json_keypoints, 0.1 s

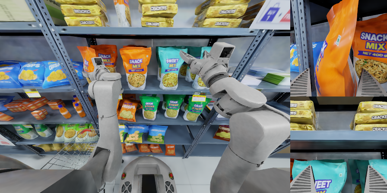R 392 -237 259, 96 -2 29, -1 -100 0, 119. L 451 374 139, 75 66 -7, 66 -75 -3, 111. Base. Camera -110 23 299, 84 0 -54, 0 -100 0
{"right": {"points": [277.4, -235.3, 224.9, 393.4, -167.8, 259.8, 391.3, -306.5, 259.2]}, "left": {"points": [361.9, 294.8, 147.4, 494.9, 324.9, 136.7, 408.1, 423.4, 140.7]}, "base": [0.0, 0.0, 0.000]}

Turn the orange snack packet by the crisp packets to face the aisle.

{"right": {"points": [277.3, -235.3, 224.9, 393.2, -167.1, 260.0, 391.1, -307.1, 259.3]}, "left": {"points": [355.6, 291.7, 144.1, 489.5, 319.4, 134.9, 403.3, 420.0, 138.5]}, "base": [-0.1, 0.0, 0.000]}
